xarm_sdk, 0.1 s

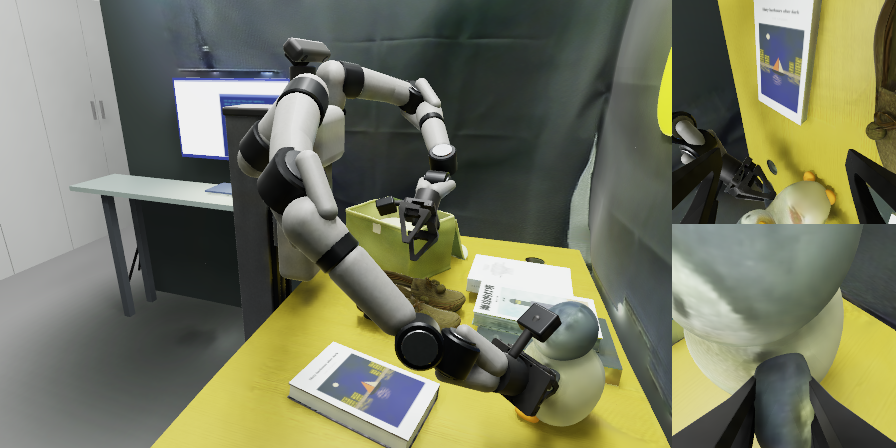R 566 -313 108, 61 63 -47, 72 -70 0, 30. L 314 -99 214, -12 -74 -67, 12 66 -75, 80. Base. Camera 441 -927 567, -32 88 -34, 94 34 0
right.set_servo_cartesian([566.3, -313.0, 108.1, 179.9, -61.7, 45.9])
right.set_gripper_position(282)
left.set_servo_cartesian([313.6, -99.0, 214.0, -131.7, 0.4, 170.3])
left.set_gripper_position(760)
base.move(0.0, 0.0, 0.0)

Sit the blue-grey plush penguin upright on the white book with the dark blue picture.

right.set_servo_cartesian([548.4, -305.6, 112.9, 183.0, -60.4, 44.8])
right.set_gripper_position(2)
left.set_servo_cartesian([313.6, -99.1, 214.0, -131.7, 0.3, 170.3])
